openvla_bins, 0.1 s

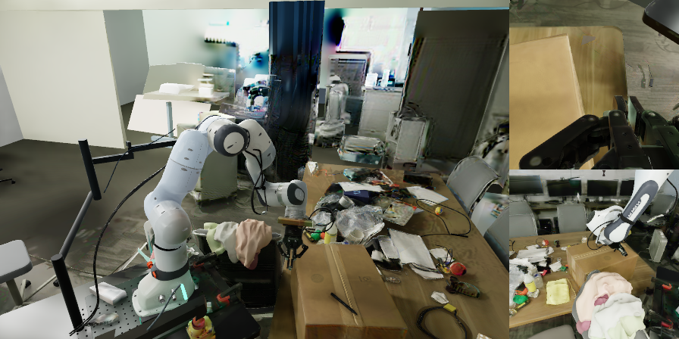R 143 383 1233, -15 94 -32, -97 -8 22, 9. Camera 1215, 0 -91 -41

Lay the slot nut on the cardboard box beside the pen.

140 130 127 128 119 124 1
